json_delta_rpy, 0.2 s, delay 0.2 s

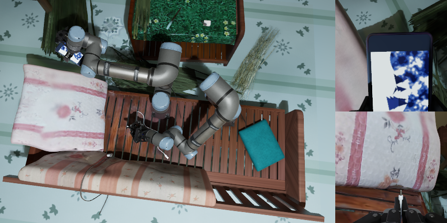R -201 414 255, 32 84 -44, 90 -12 42, 6. L 169 796 425, 6 44 -90, 94 -33 -10, 79. Camera -464 137 1750, 25 3 -97, 12 -99 0

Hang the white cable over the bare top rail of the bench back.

{"right": {"grip": 0.00}, "left": {"position": {"x": 0.2, "y": 0.3, "z": -0.2}, "grip": 0.44}}
